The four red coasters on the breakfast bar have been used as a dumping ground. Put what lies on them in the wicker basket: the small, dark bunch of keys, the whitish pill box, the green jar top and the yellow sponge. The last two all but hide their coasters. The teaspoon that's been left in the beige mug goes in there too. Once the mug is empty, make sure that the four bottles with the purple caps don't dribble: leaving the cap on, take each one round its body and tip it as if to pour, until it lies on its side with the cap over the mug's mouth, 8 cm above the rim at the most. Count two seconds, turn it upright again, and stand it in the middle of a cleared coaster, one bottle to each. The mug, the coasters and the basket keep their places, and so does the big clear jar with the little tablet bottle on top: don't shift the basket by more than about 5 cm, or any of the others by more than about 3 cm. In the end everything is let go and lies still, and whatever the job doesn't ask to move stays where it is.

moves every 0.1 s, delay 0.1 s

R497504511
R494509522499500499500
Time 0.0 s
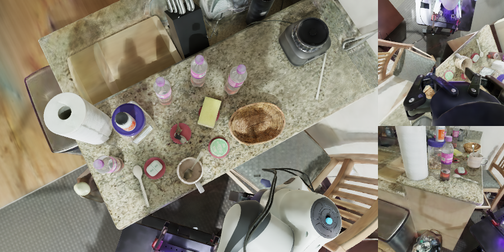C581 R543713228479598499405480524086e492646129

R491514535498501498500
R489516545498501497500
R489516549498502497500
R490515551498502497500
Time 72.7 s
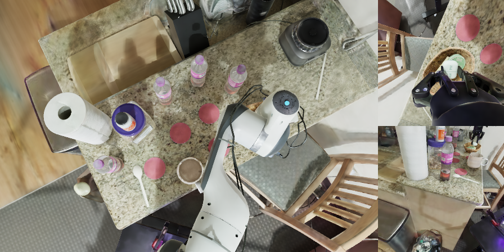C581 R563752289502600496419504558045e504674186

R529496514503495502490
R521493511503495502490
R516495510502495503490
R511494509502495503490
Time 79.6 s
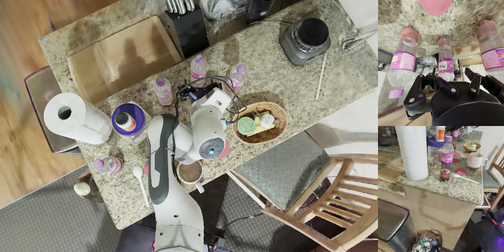C581 R509732332493563577400499492086e492663176

R504499506
R504499505
R504499505
R504500504
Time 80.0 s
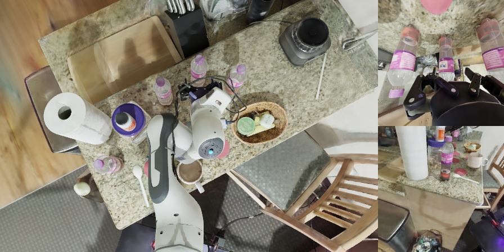C581 R509731333494562578400499492086e492663177

R503501503
R502501502
hold
hold
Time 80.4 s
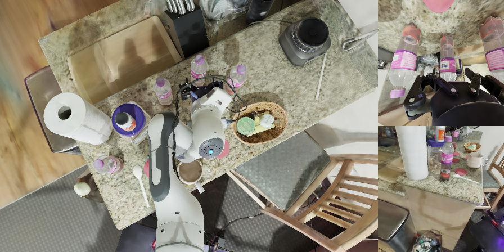C581 R510732334495562579400500493086e493664177

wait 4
R499506508
R498512516
R498513516
R498515520
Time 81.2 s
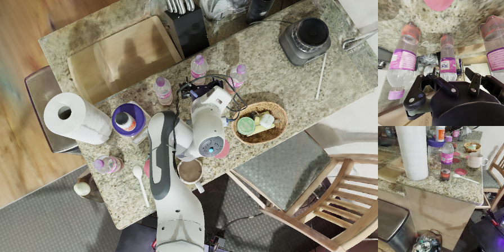C581 R510733335494561579400500493086e493665179

R497515520
R497513520
R497510518
R498508516
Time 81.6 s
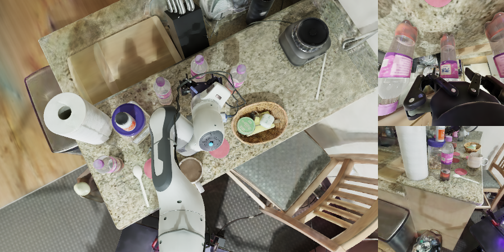C581 R510737340494561579400499493086e494669183

R498507514
R499506513
R499506511
R499506511
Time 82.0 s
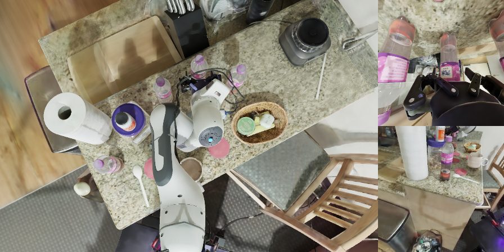C581 R509739343493561579400499492086e494672186

R499506511
R499504508
R498503506
R498501504
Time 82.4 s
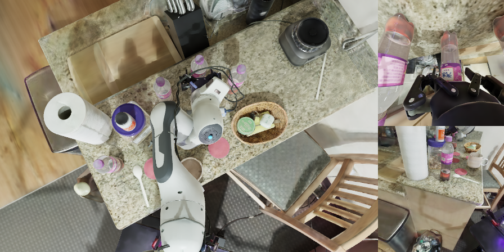C581 R509741345493561579400500492086e494673188

R499501503
R499500502
R499501502
R498501502
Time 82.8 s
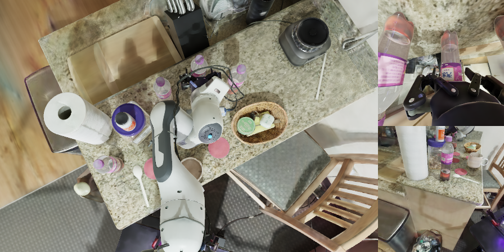C581 R510741345494561579400500492086e494674188

R498501501
hold
hold
hold
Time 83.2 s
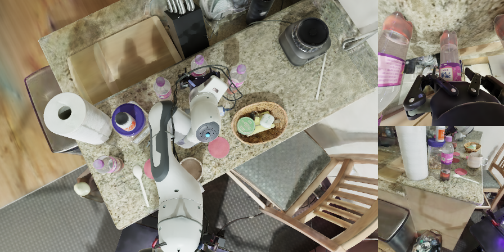C581 R509741346495561579400500493086e493674189

hold
hold
hold
hold
R500500500499499501460
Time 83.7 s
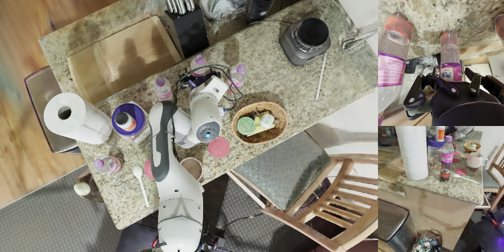C581 R509741346495561579400500493086e493674189

R500500499499499501460
R500500499499499501460
R501500499500500500460
R501500499500500500460
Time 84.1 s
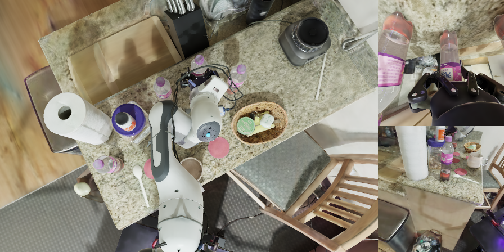C581 R509741346494562579400500493066e493674189

R500500499500500500460
R501492496499500501460
R501483493499500502460
R501478480497501507490
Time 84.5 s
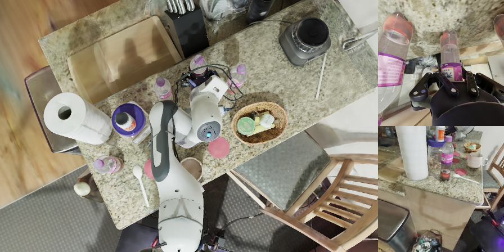C581 R509741346494562578400500493059e493674188

R500473466495501511490
R499475466495501510490
R498478455494501512490
R495481448494502514490
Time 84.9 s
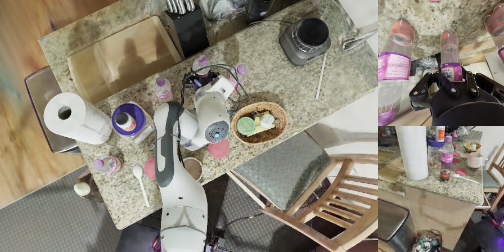C581 R511736342490564576401491494059e494670184

R493484444493502515490
R492485440493502516490
R491485437493502517490
R490486438493502517490
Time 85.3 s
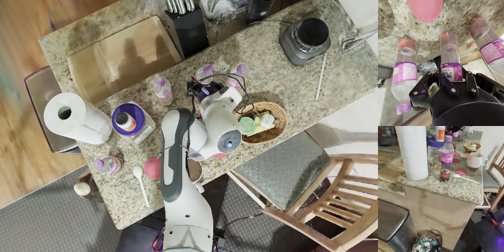C581 R511732330481567572403476497059e495663176

R489487437493502517490
R488488436494502517490
R487489439494502517490
R486489438495502517490
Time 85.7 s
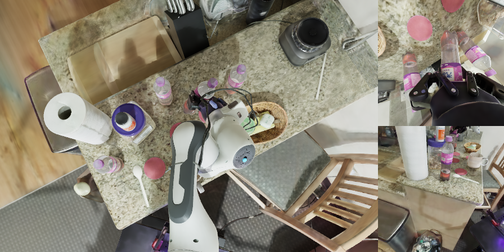C581 R510730316470568567408460500059e495656165

R484490438495502518490
R484490441495503517490
R483490441495503517490
R481490442496503518490
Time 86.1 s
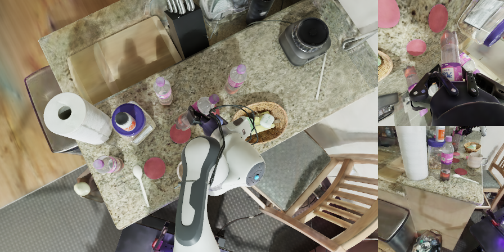C581 R507729303460567563416447503059e494652157

R481490445496503517490
R480490445496504518490
R478490445496504518490
R478490449497504517490
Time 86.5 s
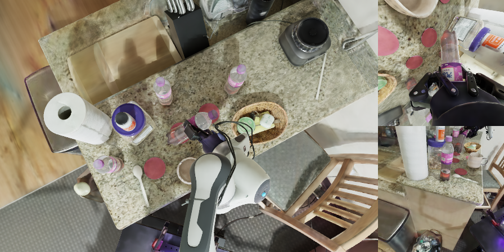C581 R503728290450563560426433508059e492649147

R476490449497504518490
R474490449497505519490
R476490454497505518490
R475491454497505518490
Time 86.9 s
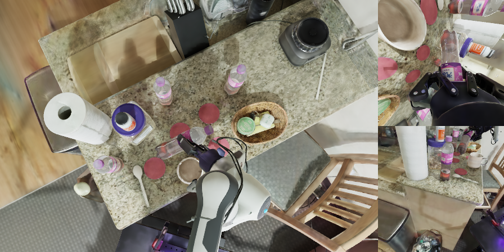C581 R495727276439555557440421513059e488647138

R473491454497505519490
R476491459498505517490
R474493458497505519490
R472494457497505521490
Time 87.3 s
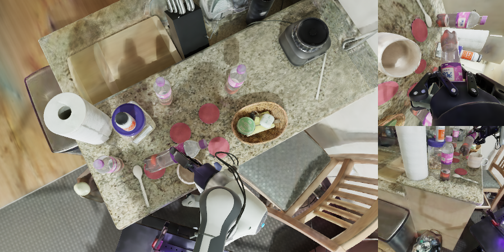C581 R488727265432547556455413519059e486646130

R476495464498504518490
R477499466498505518490
R478501470498505518490
R479502473498505517490
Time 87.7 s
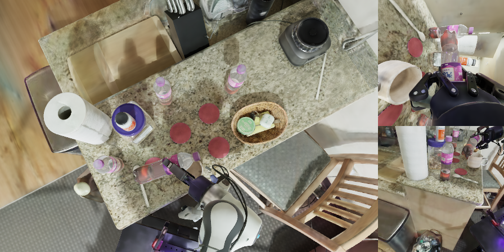C581 R481728256426537556471407523059e484646125

R482504477499504516490
R486503482499504514490
R489503486500503512490
R491502489501503510490
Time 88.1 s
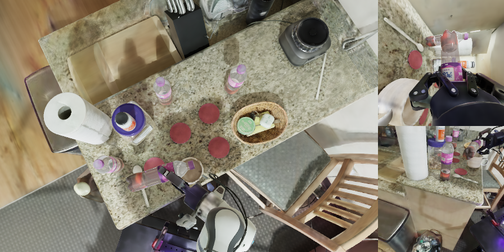C581 R477731250422528556485405527059e484646123

R493500492502503508490
R494502495502503507490
R495503496502503506490
R496505497502503506490
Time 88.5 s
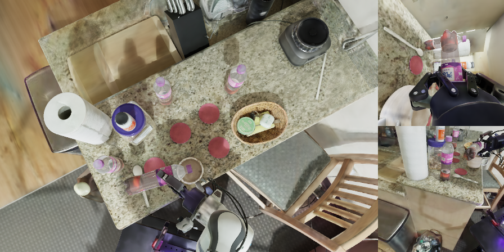C581 R475732247421523556492404528059e484646123

R496506497502503507490
R497504498502502505490
R498502499503502504490
R499499501503502503490
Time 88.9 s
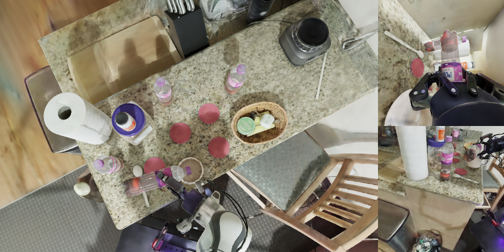C581 R474734246420520556496404529059e485646124

R499497501503502502490
R499497501503503502490
R499497501503503501490
R499498500
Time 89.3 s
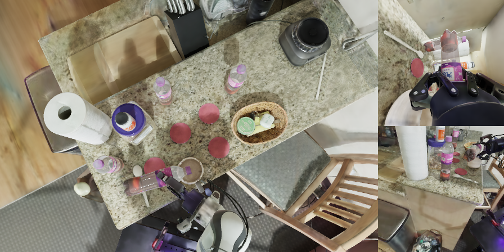C581 R474734246420518557498404528059e486646125

hold
hold
hold
hold
